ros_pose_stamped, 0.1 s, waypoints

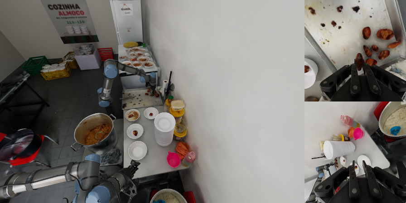R 369 -469 364, 46 47 -75, -45 -61 -66, 28. L 629 441 86, -1 0 -100, 47 88 0, 19. Camera 430 -664 1149, 11 67 -73, 99 -17 0
right_pose: {position: {x: 0.3688, y: -0.4695, z: 0.3644}, orientation: {x: -0.883, y: 0.308, z: -0.150, w: 0.319}}
right_gripper: {position: 0.0280}
left_pose: {position: {x: 0.6289, y: 0.4409, z: 0.0861}, orientation: {x: -0.243, y: -0.970, z: -0.001, w: 0.004}}
left_gripper: {position: 0.0189}

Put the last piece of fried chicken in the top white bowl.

right_pose: {position: {x: 0.3689, y: -0.4690, z: 0.3640}, orientation: {x: -0.884, y: 0.308, z: -0.149, w: 0.318}}
left_pose: {position: {x: 0.6286, y: 0.4389, z: 0.0861}, orientation: {x: -0.247, y: -0.969, z: -0.001, w: 0.002}}
left_gripper: {position: 0.0192}
